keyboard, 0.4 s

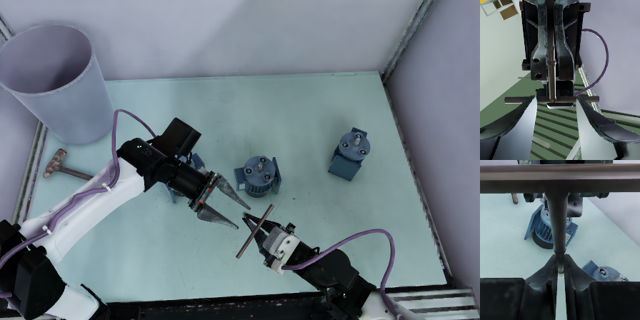R 31 700 234, -82 -8 57, 55 -39 74, 7. L 8 638 223, 84 35 -41, 53 -38 76, 39. Camera 926, 2 88 47, 100 -2 0

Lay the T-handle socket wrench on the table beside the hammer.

R> x7
